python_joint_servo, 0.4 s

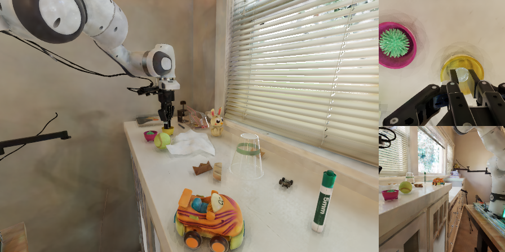R joints 5 34 16 -81 -11 113 84, 679 212 45, -1 -1 -100, 87 49 -1, 19. Camera 185 -462 281, 66 70 -28, 73 -69 -1
arm.servo_j([0.085, 0.588, 0.287, -1.419, -0.191, 1.979, 1.473])
arm.gripper.move(0.019)

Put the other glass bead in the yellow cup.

arm.servo_j([0.062, 0.559, 0.301, -1.435, -0.184, 1.969, 1.389])
arm.gripper.move(0.034)
